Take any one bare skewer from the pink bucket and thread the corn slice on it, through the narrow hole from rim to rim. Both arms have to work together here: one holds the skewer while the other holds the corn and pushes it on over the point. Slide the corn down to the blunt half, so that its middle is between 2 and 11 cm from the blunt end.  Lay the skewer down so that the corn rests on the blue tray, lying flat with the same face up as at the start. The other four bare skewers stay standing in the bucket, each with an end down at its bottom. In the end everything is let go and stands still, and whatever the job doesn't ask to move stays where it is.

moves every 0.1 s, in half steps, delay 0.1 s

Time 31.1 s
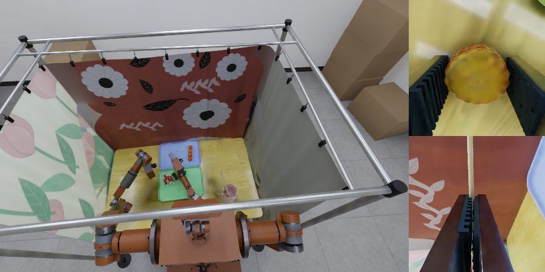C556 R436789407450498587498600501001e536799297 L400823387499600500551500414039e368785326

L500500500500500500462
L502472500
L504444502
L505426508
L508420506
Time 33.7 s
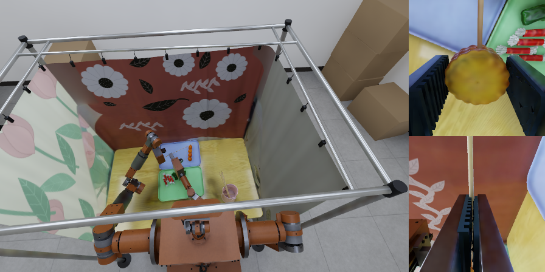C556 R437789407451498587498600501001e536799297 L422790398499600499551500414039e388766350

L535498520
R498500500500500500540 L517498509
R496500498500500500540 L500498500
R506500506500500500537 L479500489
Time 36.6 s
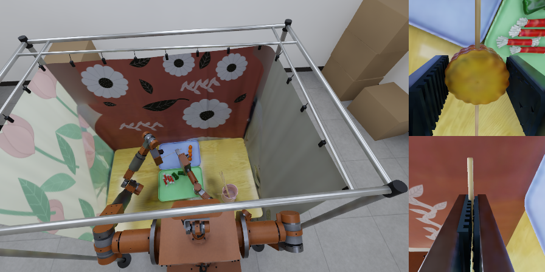C556 R447789415450498587499600501002e542801300 L419790396499600499551500414038e386768348

L552498529
L552498529
L554498529
L552498527
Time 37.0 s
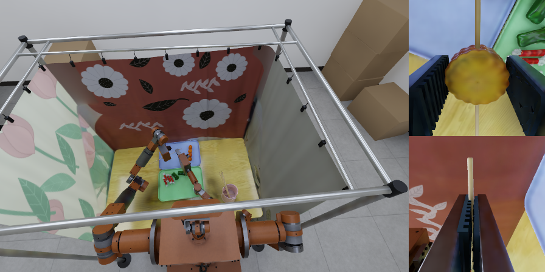C556 R447789415450498587499600501002e542801300 L430790402499600499551500414038e394763352

L549498525
L527500514
L508500503
hold
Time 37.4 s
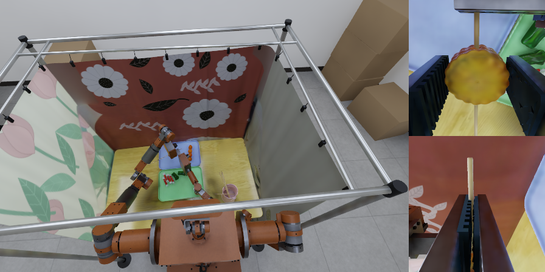C556 R447789415451498587499600501002e542801300 L438790406499600500551500414038e400759355

hold
R498500502500500500530 L500500502
R498500504500500500530 L498500504
R504498494502500500525 L484508531500502500490
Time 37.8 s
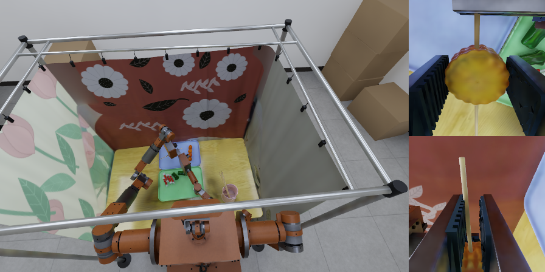C556 R447789415451498587499600501016e543801300 L438790407499600500551500414038e400759355

R511498485502500500513 L470516558
R515502481502500500507 L468544556500506500490
R515504481502500500506 L471572548500512500490
R515502481502500502507 L476586539498512502490
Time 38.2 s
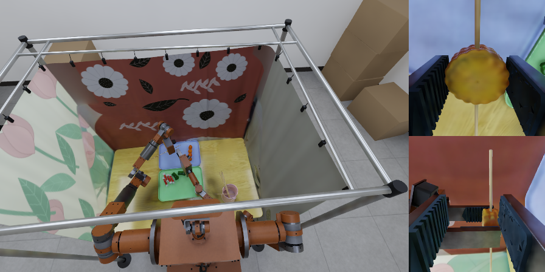C556 R449788412450497587498600503039e545802298 L434797418500600501547501412038e397756357

R515502481500500502505 L480588531498510502490
R515502481500500500507 L487580515500506500490
R515500481502500502506 L494570506
R509502491 L498550502
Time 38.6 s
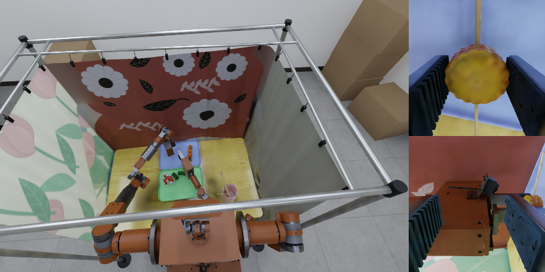C556 R452788408450495587497600504049e548804294 L430815424500600500541501409038e396758355

L498532498
L498522498
L500516500
L500508500
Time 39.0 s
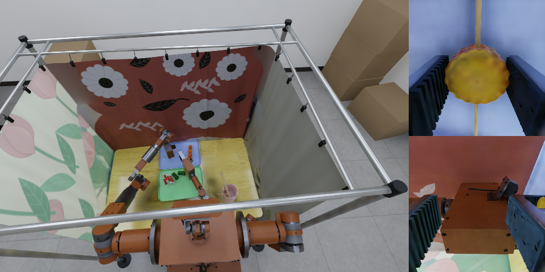C556 R453789408450495587497600504050e550805294 L430822424499600500541500409038e396761354

hold
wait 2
L500500500500502500526
L500498500500502500526
L500488500500500500521
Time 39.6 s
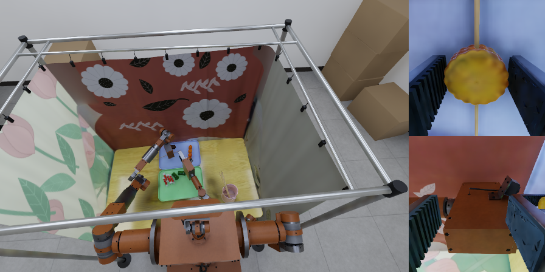C556 R453789407450495587496600504050e550805294 L430822424499600500541501409049e396761354

L500476500500500500509
L498458500
L498442502
L494432494
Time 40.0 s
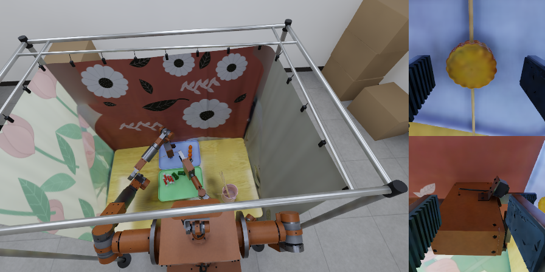C556 R453789407450495587496600504050e550805294 L430816423499600499540500408063e396759355

L489428483
L478426471500500500512
L472426462500500500511
L476438466502500500508
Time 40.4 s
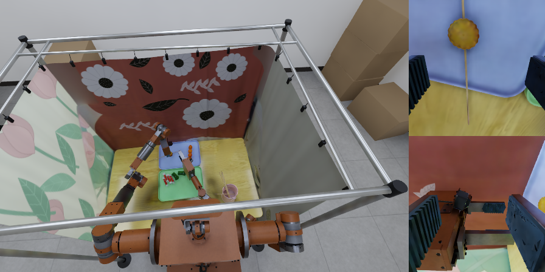C556 R453789407450495587496600504050e550805294 L426800417499600499540499408073e392757356

L480450473502500500505
L489474487
L498494500
hold
